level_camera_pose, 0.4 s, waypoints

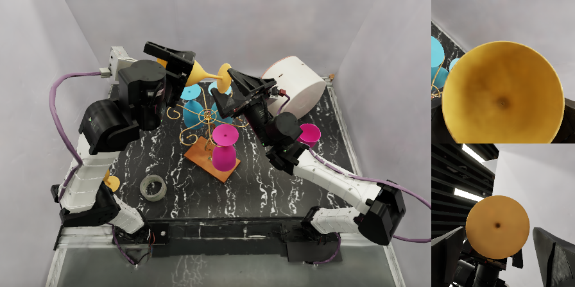R 10 473 462, -50 -40 77, -47 87 16, 88. L -91 416 453, 8 18 98, 43 -89 13, 80. Camera 959, -3 86 51, 100 3 0
R503618365450460577453587516088 L477604363508518598543411513080

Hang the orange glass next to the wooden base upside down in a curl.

R502616368449459575453587515088 L477604363508518598544411513056
